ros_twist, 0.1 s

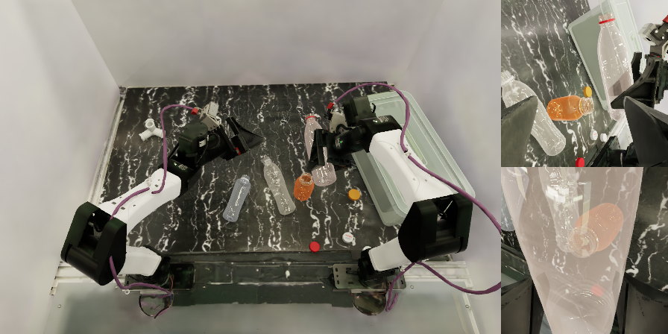R 281 -165 170, 25 49 -84, 18 -87 -45, 61. L 330 35 226, 66 -72 -23, -28 -52 81, 87. Camera -171 19 944, 50 2 -86, 0 -100 -2

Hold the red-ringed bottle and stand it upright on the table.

right_twist: {linear: {x: 0.085, y: 0.051, z: 0.070}, angular: {x: 0.27, y: -0.39, z: 0.43}}
right_gripper: {position: 0.054}
left_twist: {linear: {x: 0.064, y: -0.101, z: -0.004}, angular: {x: -0.48, y: -0.17, z: -0.37}}
left_gripper: {position: 0.087}
